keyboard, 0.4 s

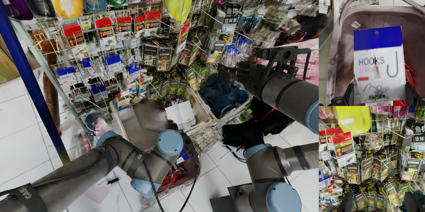R 260 353 393, -20 43 88, 98 0 22, 75. L 114 753 200, 16 98 10, 44 2 -90, 68. Camera 1229, 8 84 54, 100 -9 0

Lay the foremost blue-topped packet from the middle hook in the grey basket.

R> x1 L> d2 f20 s2 e1 x15
